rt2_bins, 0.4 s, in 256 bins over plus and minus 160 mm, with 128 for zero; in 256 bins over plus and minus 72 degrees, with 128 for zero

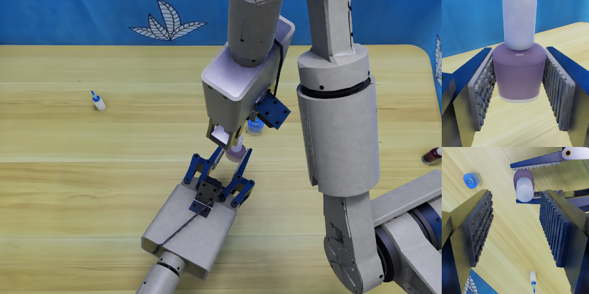R 483 -91 254, 4 -2 -100, -80 60 -4, 34. L 472 -87 161, 84 -43 -33, -46 -89 0, 31. Camera 271 -55 777, 33 -2 -95, -1 -100 2

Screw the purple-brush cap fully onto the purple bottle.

0 151 125 131 117 115 146 140 128 128 128 128 128 128 214
